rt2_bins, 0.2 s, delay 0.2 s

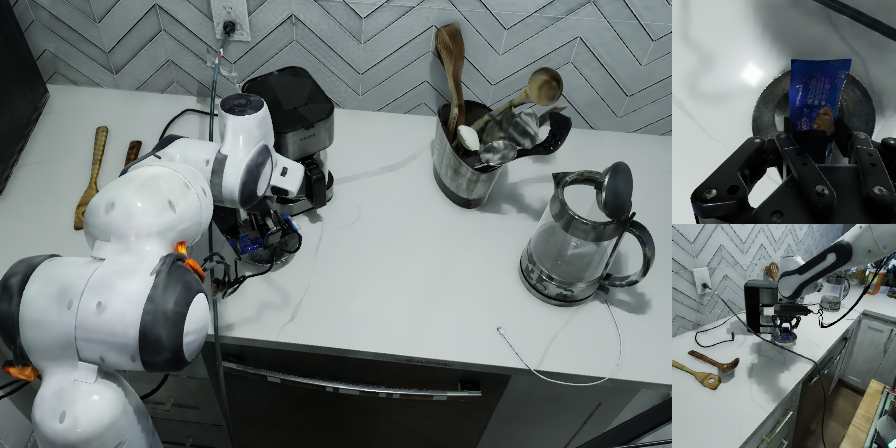R 561 -13 51, 0 0 -100, 76 65 0, 45. Camera -186 -279 1090, 61 10 -79, 16 -99 0

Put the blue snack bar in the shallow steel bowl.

0 129 128 125 128 128 128 125
